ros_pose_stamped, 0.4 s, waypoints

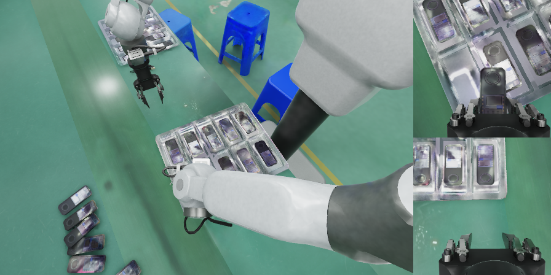R 438 -352 112, 1 21 -98, 99 -11 -1, 54. L 450 40 66, -11 -17 -98, -86 52 0, 46. Camera 522 177 755, -25 -40 -88, -85 52 0
right_pose: {position: {x: 0.4375, y: -0.3523, z: 0.1124}, orientation: {x: -0.742, y: -0.662, z: -0.076, w: 0.075}}
right_gripper: {position: 0.0543}
left_pose: {position: {x: 0.4500, y: 0.0402, z: 0.0659}, orientation: {x: 0.488, y: -0.867, z: 0.048, w: 0.090}}
left_gripper: {position: 0.0463}

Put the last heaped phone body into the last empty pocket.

right_pose: {position: {x: 0.4349, y: -0.3779, z: 0.1185}, orientation: {x: -0.746, y: -0.657, z: -0.078, w: 0.073}}
right_gripper: {position: 0.0535}
left_pose: {position: {x: 0.4784, y: -0.0126, z: 0.0432}, orientation: {x: 0.665, y: -0.739, z: 0.070, w: 0.074}}
left_gripper: {position: 0.0353}
